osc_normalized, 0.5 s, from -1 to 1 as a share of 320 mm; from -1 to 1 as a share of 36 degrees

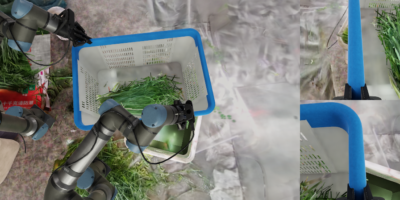R 594 -532 697, 42 -35 -84, -70 -71 -5, 14. L 604 81 700, 40 -46 -79, -70 -71 6, 14. Camera 398 -472 1537, 17 14 -98, 61 -79 0

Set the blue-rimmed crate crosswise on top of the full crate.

[-0.030, -0.064, -0.001, 0.001, 0.002, -0.063, 0.99, 0.044, -0.070, 0.000, 0.003, -0.009, -0.061, 1.00]
